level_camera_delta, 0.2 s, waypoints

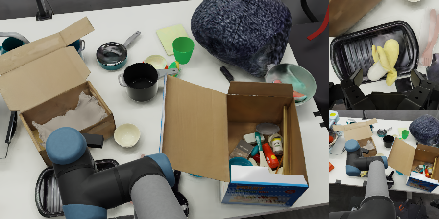R -203 930 371, -3 99 13, 100 4 -9, 85. Camera 1052, 0 84 54, 100 0 0

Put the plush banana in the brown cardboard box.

R496545507500497500500
